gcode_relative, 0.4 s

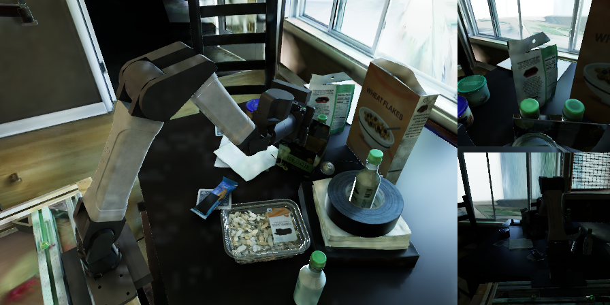R 562 71 131, 91 33 -25, 34 -94 -1, 50. Camera 56 -397 634, 39 64 -66, 84 -54 -2

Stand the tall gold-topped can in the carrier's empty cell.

G91 G1 X0.1 Y0.4 Z-0.5 A0.5 B-0.2 C0.0 S64.6
